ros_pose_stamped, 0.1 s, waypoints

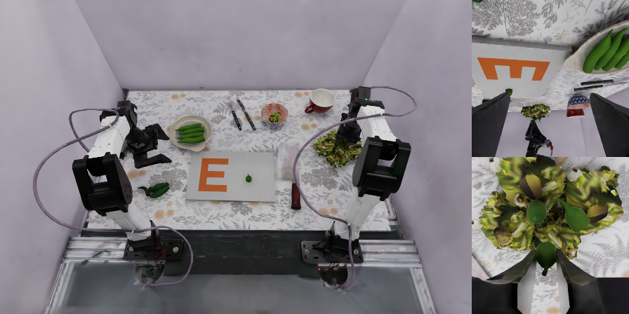R 393 -388 98, 31 -14 -94, -37 -93 1, 21. L 329 284 134, 13 -26 -96, 97 24 7, 93. Camera -198 2 934, 53 2 -85, 2 -100 -2
right_pose: {position: {x: 0.3928, y: -0.3885, z: 0.0985}, orientation: {x: 0.967, y: -0.185, z: 0.170, w: 0.039}}
right_gripper: {position: 0.0214}
left_pose: {position: {x: 0.3291, y: 0.2838, z: 0.1335}, orientation: {x: 0.615, y: 0.775, z: -0.062, w: 0.136}}
left_gripper: {position: 0.0926}

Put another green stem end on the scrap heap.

right_pose: {position: {x: 0.3901, y: -0.3889, z: 0.0818}, orientation: {x: 0.970, y: -0.184, z: 0.157, w: 0.033}}
right_gripper: {position: 0.0347}
left_pose: {position: {x: 0.3296, y: 0.2833, z: 0.1336}, orientation: {x: 0.616, y: 0.774, z: -0.062, w: 0.132}}
left_gripper: {position: 0.0927}
